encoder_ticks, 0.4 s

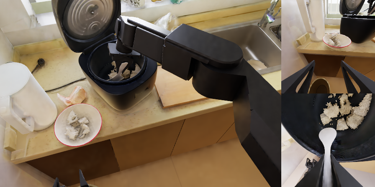R joints -84 -2 90 -33 -110 -37 82, 600 12 208, -16 28 -95, -9 -96 -26, 16. L joints -28 1 10 119 4 -5 -15, 307 253 89, 97 7 -24, 7 -100 0, 70. Camera 113 71 773, 54 -15 -83, -27 -96 0
1092,2020,3071,1678,799,1629,2982,16,1725,2056,2161,3401,2094,1991,1878,70

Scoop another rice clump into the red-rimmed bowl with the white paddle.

1100,2012,3070,1675,795,1632,2983,0,1725,2056,2161,3401,2094,1991,1878,70
